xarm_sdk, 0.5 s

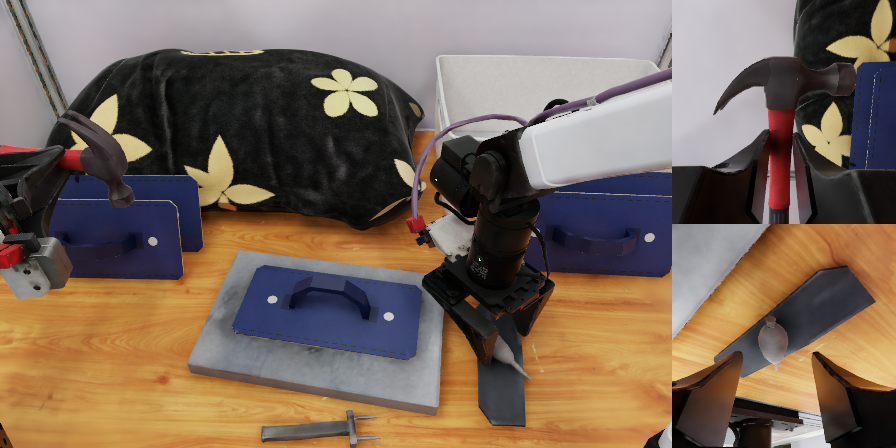R 217 -202 33, 2 -1 -100, 61 -79 2, 65. L 283 298 237, 75 -66 -1, -2 -1 -100, 22. Camera -155 -23 549, 75 4 -67, 3 -100 -2
right.set_servo_cartesian([216.8, -202.1, 32.8, 179.1, -0.5, 37.5])
right.set_gripper_position(614)
left.set_servo_cartesian([282.6, 298.0, 237.4, -90.5, -1.4, -131.3])
left.set_gripper_position(213)

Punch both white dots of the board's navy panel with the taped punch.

right.set_servo_cartesian([219.1, -197.2, 20.8, 180.3, -1.0, 38.4])
right.set_gripper_position(626)
left.set_servo_cartesian([282.7, 298.1, 237.3, -90.5, -1.4, -131.3])
left.set_gripper_position(0)
